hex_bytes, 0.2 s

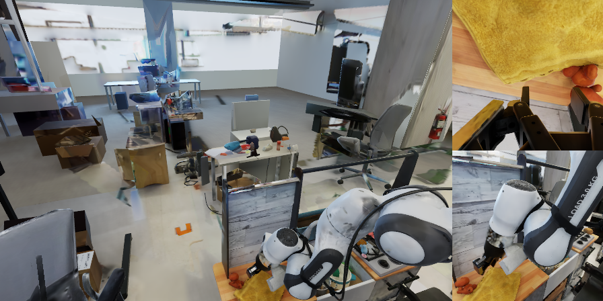R 127 882 652, -24 92 30, -83 -3 -56, 49. Camera 972, 0 41 91, 100 0 0

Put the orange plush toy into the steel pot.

79E8DF82C81C7C681174F
